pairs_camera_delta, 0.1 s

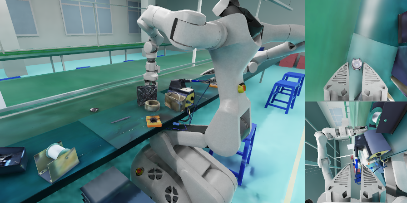R 313 -142 1005, -94 25 -23, 18 94 28, 40. L -11 -52 1209, -1 91 41, 85 22 -48, 55. Camera 462, 1 -91 -40

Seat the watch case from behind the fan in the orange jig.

R: position x=+0 y=+0 z=+0 rotation rx=+0.0 ry=+0.0 rz=+0.0 grip=+1 | L: position x=+1 y=+3 z=+0 rotation rx=-0.4 ry=+0.0 rz=+0.0 grip=-5
